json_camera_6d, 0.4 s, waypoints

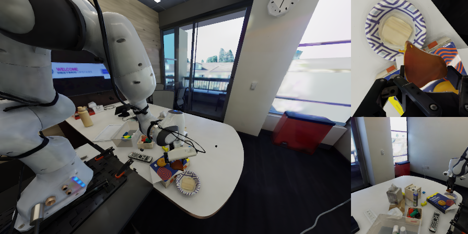R 6 286 595, 2 91 42, -97 12 -21, 73. Camera 660, -1 -90 -44
{"arm": {"position": [0.006, 0.286, 0.595], "rotation": [0.242, 0.406, -0.882, -0.970, 0.123, -0.209], "gripper": 0.073}}

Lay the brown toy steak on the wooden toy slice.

{"arm": {"position": [0.069, 0.346, 0.589], "rotation": [0.264, 0.409, -0.873, -0.963, 0.158, -0.217], "gripper": 0.033}}
